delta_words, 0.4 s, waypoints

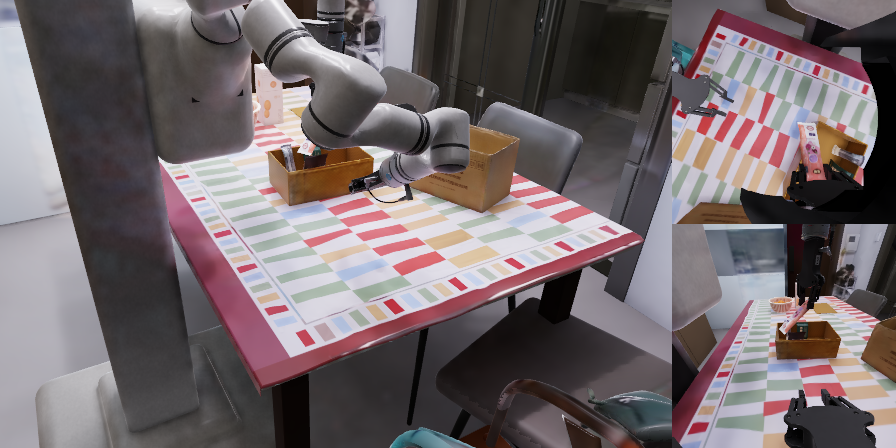R 58 482 998, -35 57 75, 91 0 42, 30. L -18 401 1210, -5 100 -6, -78 0 63, 33. Camera 622, 0 49 87, 100 -1 0

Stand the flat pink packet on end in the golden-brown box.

R away 1 tipaway 0 L right 32 up 17 away 57 tipaway 14 cw 14 tipright 15 close 7
